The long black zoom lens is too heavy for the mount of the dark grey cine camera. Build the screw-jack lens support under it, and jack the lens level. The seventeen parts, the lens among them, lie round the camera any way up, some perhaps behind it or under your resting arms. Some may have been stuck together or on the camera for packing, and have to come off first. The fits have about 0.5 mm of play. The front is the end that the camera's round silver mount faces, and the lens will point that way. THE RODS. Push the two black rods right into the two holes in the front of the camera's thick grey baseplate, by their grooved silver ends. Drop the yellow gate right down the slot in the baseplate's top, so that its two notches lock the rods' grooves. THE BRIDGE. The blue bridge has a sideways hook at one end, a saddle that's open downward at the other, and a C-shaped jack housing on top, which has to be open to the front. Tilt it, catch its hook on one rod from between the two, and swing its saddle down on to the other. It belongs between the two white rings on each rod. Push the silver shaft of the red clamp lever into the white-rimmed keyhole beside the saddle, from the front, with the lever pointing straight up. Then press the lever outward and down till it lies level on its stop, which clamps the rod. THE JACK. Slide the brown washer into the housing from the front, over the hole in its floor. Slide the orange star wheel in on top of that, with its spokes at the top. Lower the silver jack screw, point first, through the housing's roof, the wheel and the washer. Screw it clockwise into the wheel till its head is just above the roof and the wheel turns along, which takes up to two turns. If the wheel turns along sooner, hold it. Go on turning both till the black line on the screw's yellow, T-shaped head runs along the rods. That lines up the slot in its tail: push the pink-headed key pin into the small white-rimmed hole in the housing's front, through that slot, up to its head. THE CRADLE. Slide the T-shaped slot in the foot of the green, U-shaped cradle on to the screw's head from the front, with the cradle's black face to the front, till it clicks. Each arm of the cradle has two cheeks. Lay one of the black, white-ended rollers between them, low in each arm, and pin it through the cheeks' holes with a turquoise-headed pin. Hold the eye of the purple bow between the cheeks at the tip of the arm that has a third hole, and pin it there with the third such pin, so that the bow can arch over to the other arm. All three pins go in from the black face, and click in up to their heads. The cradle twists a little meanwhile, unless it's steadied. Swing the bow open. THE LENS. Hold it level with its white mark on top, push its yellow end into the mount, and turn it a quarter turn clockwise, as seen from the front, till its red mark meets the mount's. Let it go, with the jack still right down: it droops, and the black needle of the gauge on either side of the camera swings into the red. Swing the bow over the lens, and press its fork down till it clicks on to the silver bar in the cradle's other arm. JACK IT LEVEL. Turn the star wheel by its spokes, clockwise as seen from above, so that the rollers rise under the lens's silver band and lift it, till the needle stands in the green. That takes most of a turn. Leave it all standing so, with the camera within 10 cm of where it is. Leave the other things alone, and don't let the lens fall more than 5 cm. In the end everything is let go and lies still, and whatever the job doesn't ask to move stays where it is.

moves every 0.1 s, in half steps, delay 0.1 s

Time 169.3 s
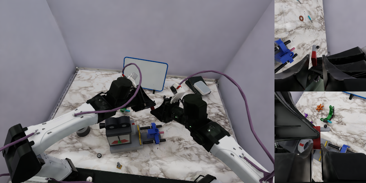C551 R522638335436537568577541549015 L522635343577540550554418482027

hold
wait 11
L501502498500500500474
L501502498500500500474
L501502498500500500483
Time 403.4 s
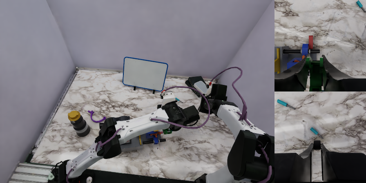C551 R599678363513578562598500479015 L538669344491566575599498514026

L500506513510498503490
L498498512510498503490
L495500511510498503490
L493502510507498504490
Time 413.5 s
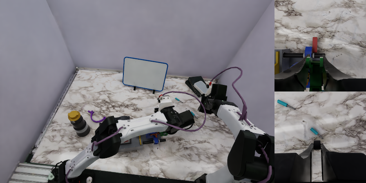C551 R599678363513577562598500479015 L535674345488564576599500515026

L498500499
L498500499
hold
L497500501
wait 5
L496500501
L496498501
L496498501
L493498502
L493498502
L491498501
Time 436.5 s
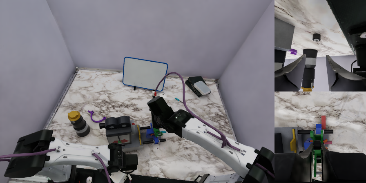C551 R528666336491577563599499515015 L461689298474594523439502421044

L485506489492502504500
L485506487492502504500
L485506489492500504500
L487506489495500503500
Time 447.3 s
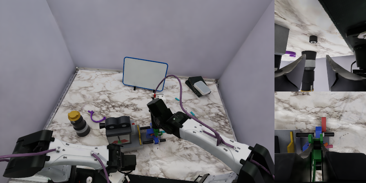C551 R528671338490577563599500516015 L459692298472594520439499421044

L495540517
L497534516
L496534513
L498530512
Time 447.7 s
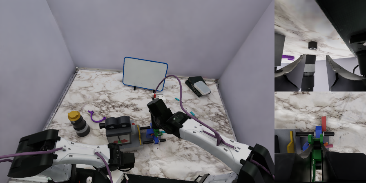C551 R528672337490577563599500516015 L458696299472594519439498421044

L496532511
L495524511
L496522511
L496520511
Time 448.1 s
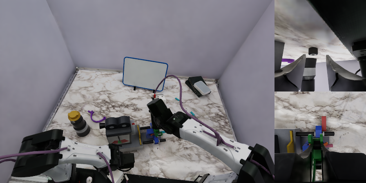C551 R528672337490577563599500516015 L458700299473594519438498421044

L495524511
L492524512
L493520510
L495514511
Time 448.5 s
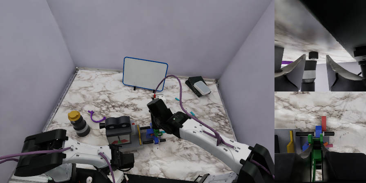C551 R528672337490577563599500516015 L458702299473594519438498421044

L495508509
L495506509
L493506508
L491506508
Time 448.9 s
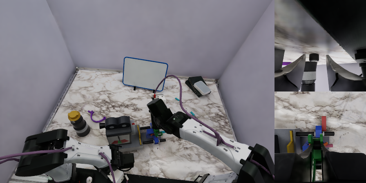C551 R528672337490577563599500516015 L458703300474595519438499421044

L491504508
L494504505
L499502502
hold
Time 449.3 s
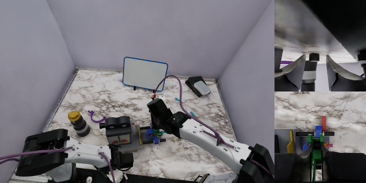C551 R528672337490577563599500516015 L457703301473594521438500422044

L503502499
L503502497
L501502496
L501502498497500497466
L503502499499500497466
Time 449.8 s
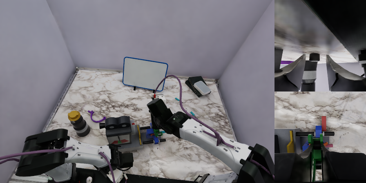C551 R528672337490577563599500516015 L457703301473594522438500422036

L503502499497500497474
L505502497497500497490
L505502497497500497490
L506502495497500497490
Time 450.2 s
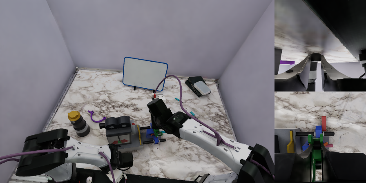C551 R528672337490577563599500516015 L456703301472594522438500422021

L506502495
L506502495
L505502497
L505500497
L503500497
L503500497
L503500497
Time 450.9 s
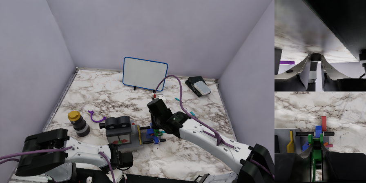C551 R528672337490577563599500516015 L456703301472594522437499422021

L503500497
R499498502502500501517 L506472494
R500498500502500501517 L507446492499498496490
R503480484502500501516 L524426478499496491490
R506460468 L532412470499494489490
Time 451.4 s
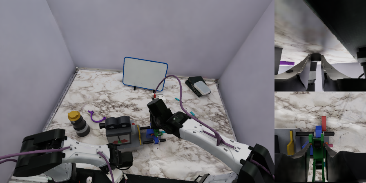C551 R528672337490577563599500516031 L458700300476595519438500421021

R510442455502498501500 L543422455500490487490
R513430445502494501500 L545438443498484485490
R511442457 L530454453499484489490
R513452471502484501500 L539464456500478481490
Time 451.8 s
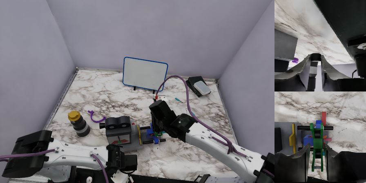C551 R530664331488577563598500519031 L467692293485598516439504421021

R512462481502472501500 L551470459498474474490
R514470488501458503500 L566474468497470463490
R513478492503448505500 L580478479495470455490
R513492493501440503500 L585484491495468448490
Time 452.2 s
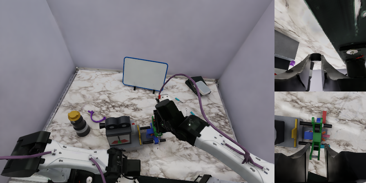C551 R533659329479575563595501531031 L473691288495599512448508415021

R504498493501434504500 L589484498496468444490
R495494496505430506500 L591486503495468442490
R492490498506428508500 L588488507495468442490
R493486496507428511500 L582492505495468444490
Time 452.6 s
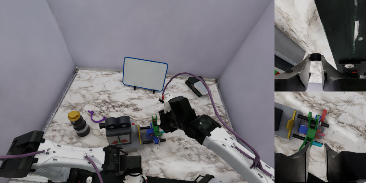C551 R537660329465576555585501553031 L484690288518598509462516409021

R491484495508426513500 L584492505495468444490
R492486491508426513500 L589490505493468443490
R492486487507426513500 L592488506493466441490
R488490484505424512500 L594484507492466439490
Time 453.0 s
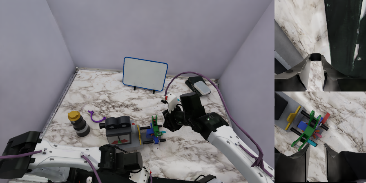C551 R540659330449573545567501574031 L493692288537593509477519405021

R486492483503424511500 L596480507493466437490
R484494484503424511500 L599476510493466435490
R483494482504426514500 L603472511491466434490
R482500478503426516500 L605470514492464432490
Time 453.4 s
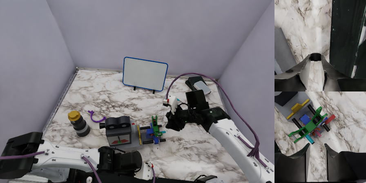C551 R542660330437572528543501591031 L502694288555582511493518402021

R481504475503428518500 L605470514492464432490
R479510473503430518500 L602474515491464434490
R475512471503430518500 L602472515493464435490
R476504476501448517500 L584464514496470446490
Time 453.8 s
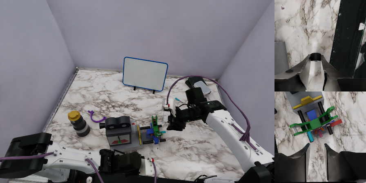C551 R542665328430571509514501599031 L512695289571569515509513401021

R476502476500452519500 L579458514496472446490
R477500478498458518500 L574454511495474448490
R479500481498460518500 L570462509495474450490
R480496483497470518500 L555468507497478461490
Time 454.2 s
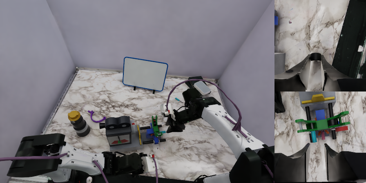C551 R541668326429570495493499600031 L520695290580556521519508402021

R482488484495480517500 L550464507497480463490
R483480486493490515500 L548460509496482465490
R484478491493494515500 L546464508496482465490
R484480491491496514500 L540470506497482470490
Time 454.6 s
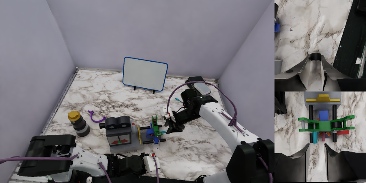C551 R540669326429570491485497599031 L524694291584548524525505403021

R484482491491498514500 L538472506497482470490
R485484493491498514500 L538470506497482470490
R488490492493500510500 L534468506496484472490
R491492495494500506500 L525468506497486476490
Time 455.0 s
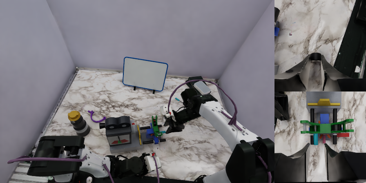C551 R539667325426566488484499599031 L527694291586543527529502404021

R495496496 L522468505498488480490
L518470503499490483490
L514476502498490487490
L514478502498492487490
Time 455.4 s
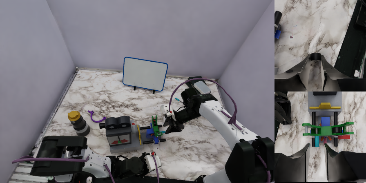C551 R538666325424564487484500599031 L528693291587539528531501405021

L512482502499492489490
L510486503499494491490
L506492502
L504494501
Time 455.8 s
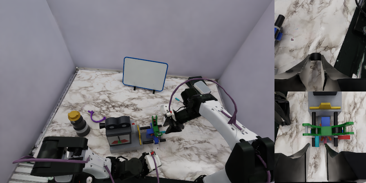C551 R538666325424564487484500599031 L530691292588535531534499406021

L502496501
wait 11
R499518497 L502508501
R495530494500498500500 L502516501501502503490
R495536494 L502518501
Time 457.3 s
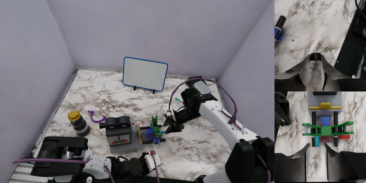C551 R538667325424564488484500599031 L530691292588535532534498406021

R495540490 L503522499
R492538491 L504518499
R490534491 L504514499
R490528491 L504510501
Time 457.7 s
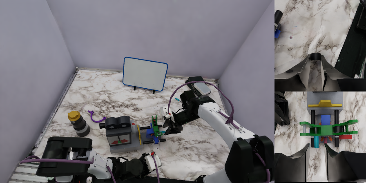C551 R538671324424564488484500599031 L529695292587538531534499406021

R490526493 L504510501501500498490
R490526493 L502512501
R490528491 L500518500
R492526491 L502516501
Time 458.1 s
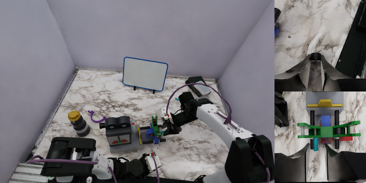C551 R537673325424564488484500599031 L530697292587538531534499406021

R495520490 L501510503
R497516491
R497514489
R497514489
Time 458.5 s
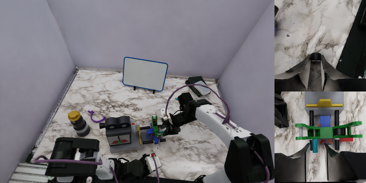C551 R536674325424564489485499599031 L530698291587538531534499406021

R498514487
R497510489
R500506494 L496504499
L496504499
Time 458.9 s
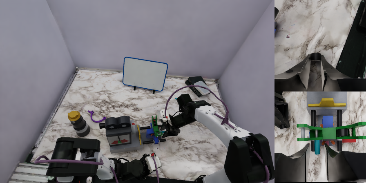C551 R536676323424564487484501599031 L531697291588536531534499406021

L496504501
L494506500
L494506500
L496504499
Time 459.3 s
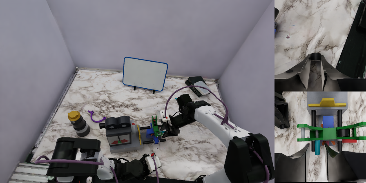C551 R536676323424564487484501599031 L530698291588536531534499406021

L498502499
hold
hold
R500498500500500500489 L500502500
R500498500500500500489 L500504500
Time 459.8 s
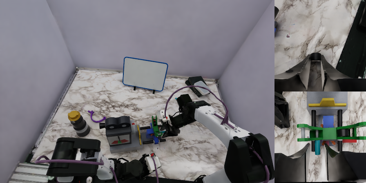C551 R536676323424564487484501599029 L530698291588536531534499406021

R500498500500500500480 L500504500
R500498500500500500488 L500506500
R500498500500500500483 L500504500
R500498500500500500489 L500502500
